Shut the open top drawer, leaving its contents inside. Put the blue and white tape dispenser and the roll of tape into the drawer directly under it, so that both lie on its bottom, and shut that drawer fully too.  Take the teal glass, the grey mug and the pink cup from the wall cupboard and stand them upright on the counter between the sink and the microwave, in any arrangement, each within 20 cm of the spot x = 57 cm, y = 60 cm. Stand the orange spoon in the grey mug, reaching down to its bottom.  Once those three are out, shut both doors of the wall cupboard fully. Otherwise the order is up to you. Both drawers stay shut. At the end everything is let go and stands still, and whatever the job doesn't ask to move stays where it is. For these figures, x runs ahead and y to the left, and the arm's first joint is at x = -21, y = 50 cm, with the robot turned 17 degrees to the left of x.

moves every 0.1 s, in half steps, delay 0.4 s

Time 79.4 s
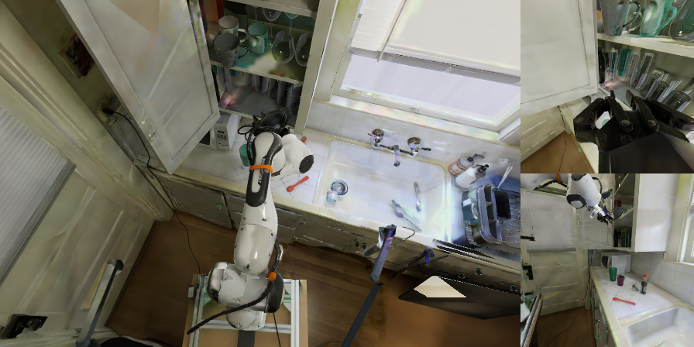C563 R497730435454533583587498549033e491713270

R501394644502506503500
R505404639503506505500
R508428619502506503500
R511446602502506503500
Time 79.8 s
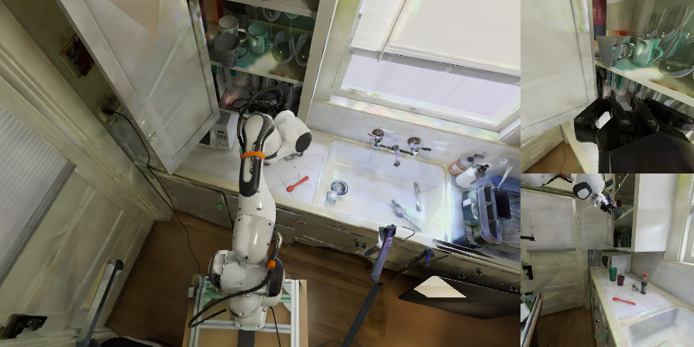C563 R493708447455529585588499547032e491714280

R511470575
R510488556
R510498542
R509504533
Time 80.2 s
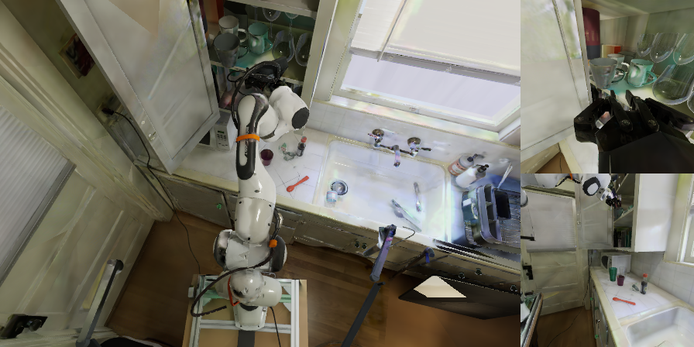C563 R492693460457525587589500545032e493716295

R508508529
R508510526
R506508523
R504504517
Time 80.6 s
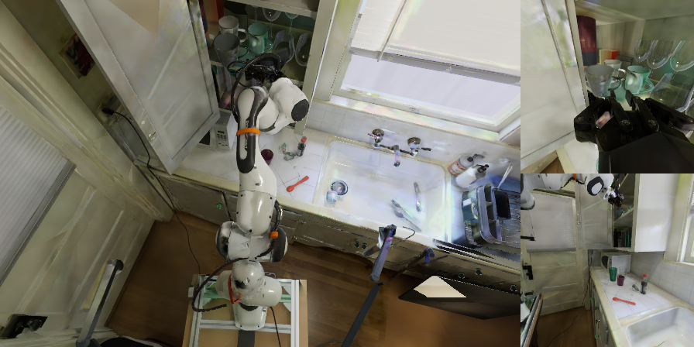C563 R492689465457523587590500544032e494718302

R500500507
hold
R498496494
R498498494
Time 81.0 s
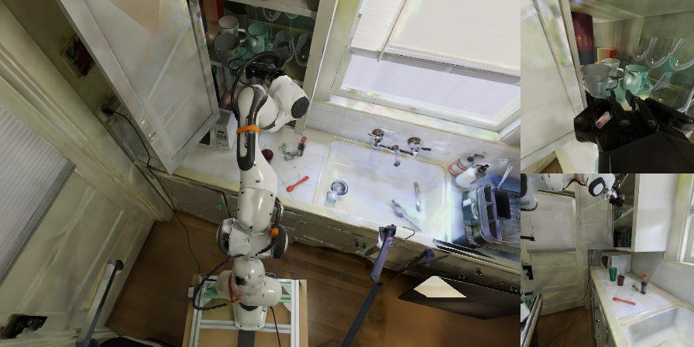C563 R493691468458525587590500543032e495719305

R498502494
R498504494
R498506494
R501504494
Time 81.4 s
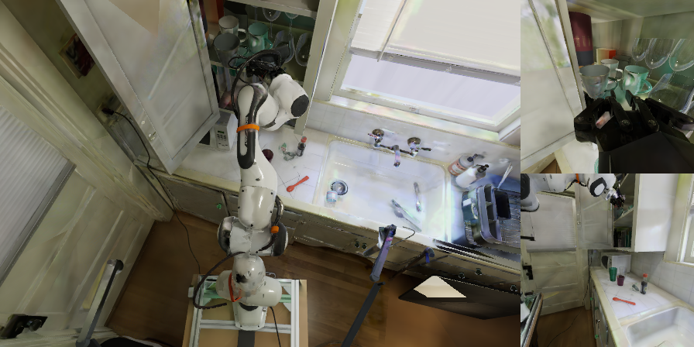C563 R493690469459525588590500543032e495720306

R501504494
R501502494
R502502496
R501504512
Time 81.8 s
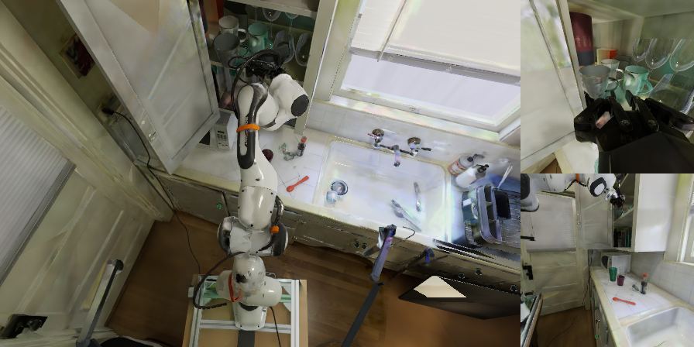C563 R493690469458525587590500543032e495720306

R501504529
R495508552
R489508574
R481510584
R474510587
R477506578
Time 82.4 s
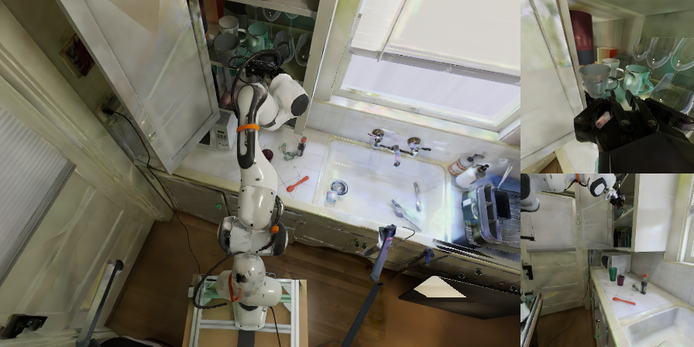C563 R493691470458526587590500543032e495720308

R479502567
R485496555
R490492544
R493490532
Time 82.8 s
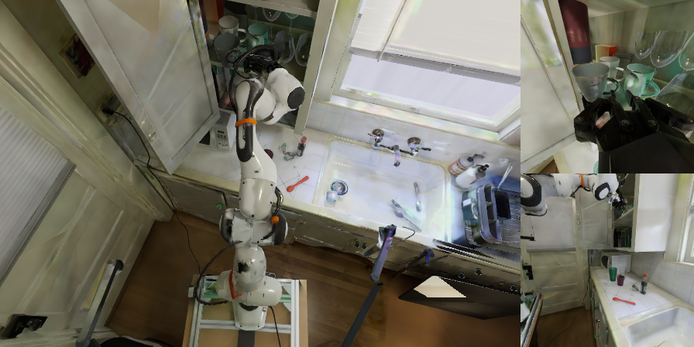C563 R490694479458527587590501544032e496725316

R496490522
R499492516
R499494513
R498496514500500500469
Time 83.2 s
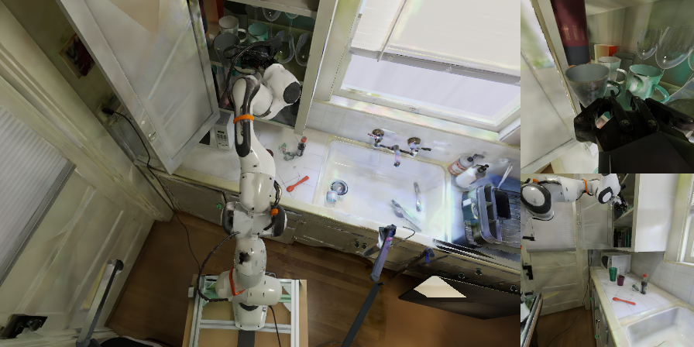C563 R488695485458527587590501544032e495729323

R498498514500500500469
R498498511500500500472
R501500509502500499483
R503506508502500499485
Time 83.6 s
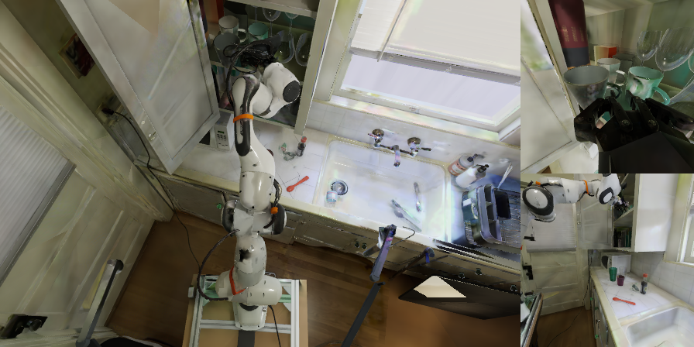C563 R487694486458526587590500544030e496731325

R504510509500500497485
R505494507500500497486
R506478505
R507466503
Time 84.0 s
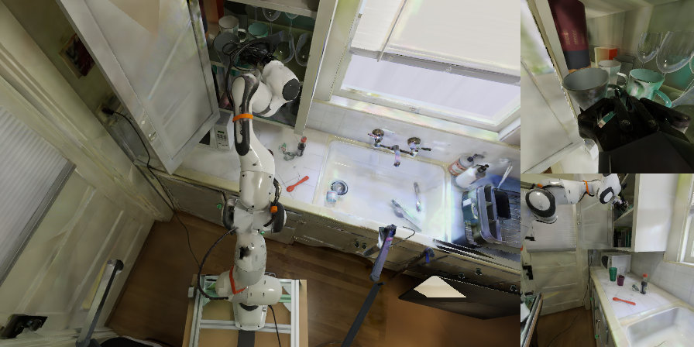C563 R486693487457525587590501544015e496732327

R508456501
R504460502
R501462502505502504490
R499466498506502505490
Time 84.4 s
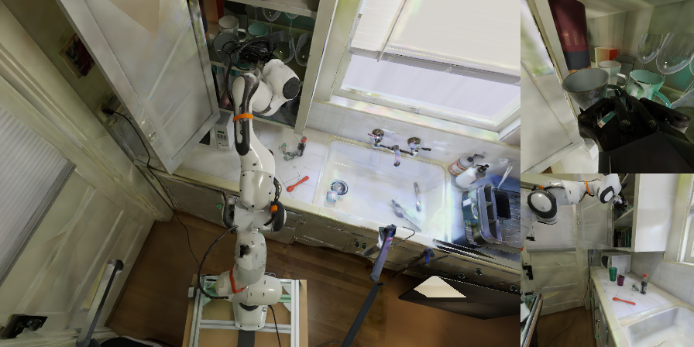C563 R486692487457527586590501544014e496734329

R498468497505502507490
R498468494505500507490
R499468491505500507490e500500500
R500474493505500507490e499496496
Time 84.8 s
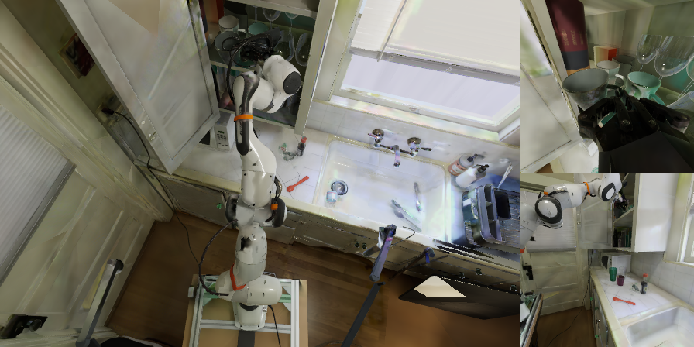C563 R488691488458529586590499544014e497739334

R501484494
R503490498
R502494499
R500494500
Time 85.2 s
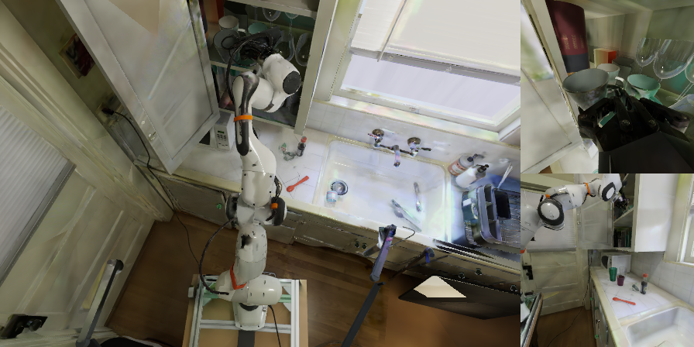C563 R487689488458527587590499544014e497741336

R499494498
R497496500
hold
hold
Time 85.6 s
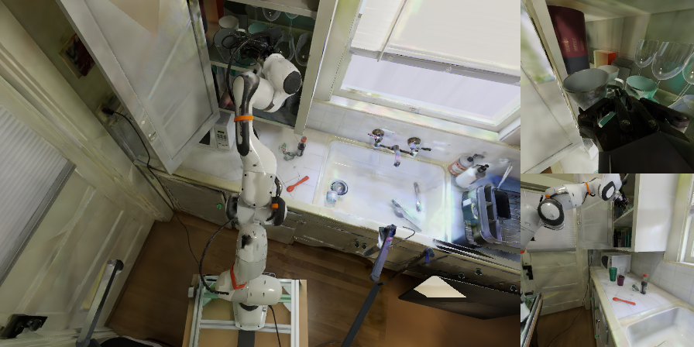C563 R488687487458527587590500544014e497741336

hold
hold
hold
hold
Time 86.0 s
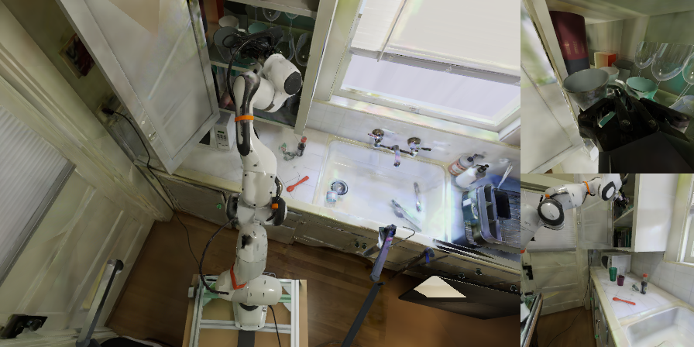C563 R487687487457525587590501544014e497741336

hold
hold
hold
hold
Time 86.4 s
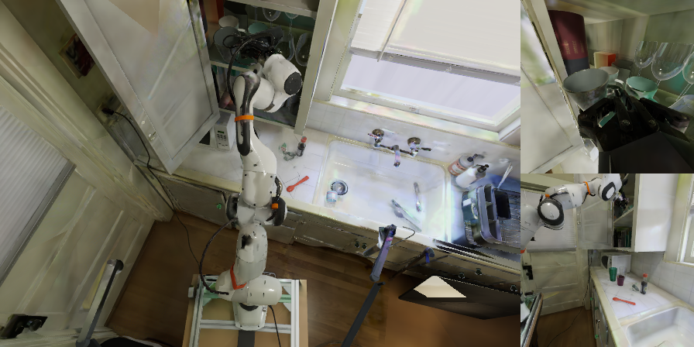C563 R487687487457525587590502544014e497741336

hold
hold
hold
hold
